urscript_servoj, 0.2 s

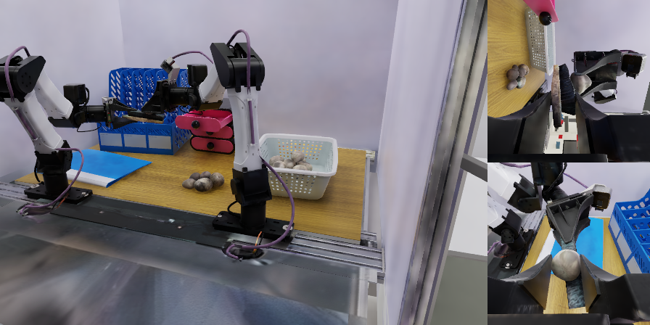R joints 45 101 62 37 -52 1, 243 125 238, -12 99 -1, 99 12 -5, 39. L joints 12 64 15 46 68 -87, 243 183 205, 55 -83 -3, 2 -2 100, 33. Camera -763 -522 493, 89 28 -36, 31 -95 0
servoj([0.7798, 1.7617, 1.0866, 0.6529, -0.9080, 0.0212]) # right
rq_move(138) # right
servoj([0.2067, 1.1209, 0.2535, 0.8080, 1.1929, -1.5169]) # left
rq_move(156) # left

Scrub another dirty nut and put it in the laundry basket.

servoj([0.6962, 1.7238, 0.9848, 0.5953, -0.9040, 0.0208]) # right
rq_move(255) # right
servoj([0.2277, 1.1325, 0.2455, 0.8384, 1.1879, -1.5352]) # left
rq_move(255) # left
